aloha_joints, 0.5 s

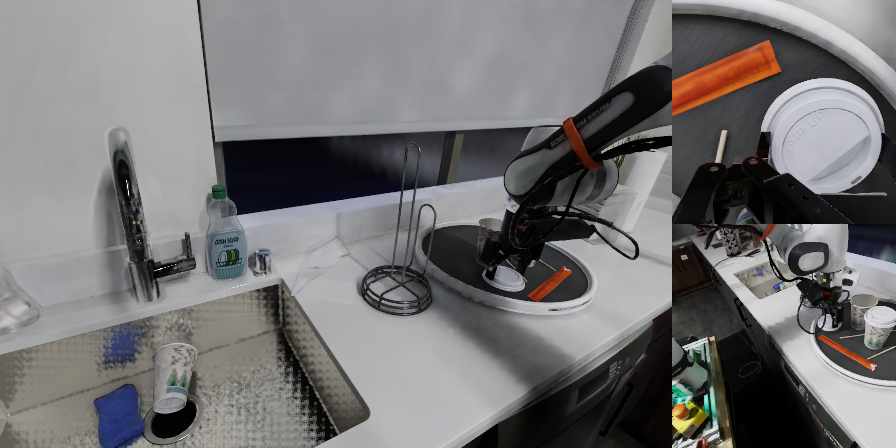R joints 1 21 -9 -120 6 143 -5, 584 -72 50, 2 1 -100, 12 99 1, 76. Camera 135 556 462, 84 -36 -41, -37 -93 4
[0.026, 0.364, -0.152, -2.098, 0.108, 2.493, -0.087, 0.90]

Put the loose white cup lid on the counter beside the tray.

[0.036, 0.305, -0.164, -2.109, 0.070, 2.425, -0.061, 0.75]
